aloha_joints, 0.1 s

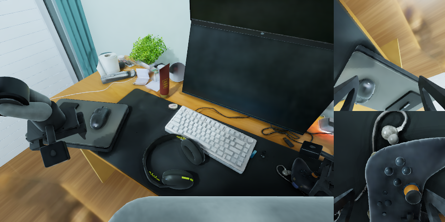R joints -4 132 -39 -138 53 13 -19, 261 -389 37, 8 13 -99, 70 -71 -4, 88. L joints -94 88 -100 -110 -36 -40 -47, 331 328 155, 12 4 -99, -45 89 -1, 76. Torso joints 560. Base. Camera 64 59 533, 72 0 -70, 0 -100 0
[-1.637, 1.528, -1.745, -1.928, -0.625, -0.690, -0.815, 0.84, -0.066, 2.307, -0.688, -2.411, 0.926, 0.232, -0.339, 0.97, 0.560, 0.000, 0.000, 0.000]

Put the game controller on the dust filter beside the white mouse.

[-1.637, 1.528, -1.745, -1.928, -0.625, -0.690, -0.815, 0.84, -0.051, 2.291, -0.682, -2.401, 0.922, 0.236, -0.331, 0.98, 0.560, 0.000, 0.000, 0.001]
